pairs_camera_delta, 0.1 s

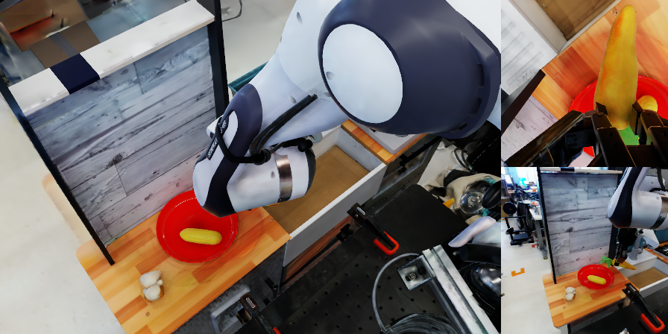R -27 60 962, -16 49 86, 0 87 -49, 26. Camera 1038, 0 -57 -83

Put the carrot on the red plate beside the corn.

position x=-37 y=+4 z=+6 rotation rx=+1.4 ry=+0.4 rz=+1.6 grip=-26
